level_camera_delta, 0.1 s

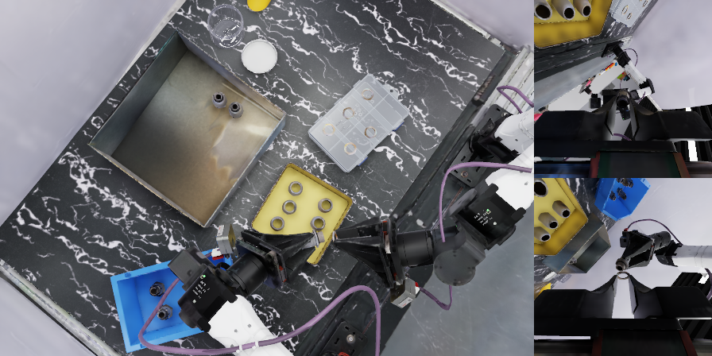R 134 784 -2, -91 39 -13, -21 -72 -66, 25. L 67 795 -5, 67 46 58, -20 -65 74, 27. Camera 1027, 0 99 14, 100 0 0

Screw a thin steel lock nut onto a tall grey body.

R500499502500501500475 L499502500500500500473
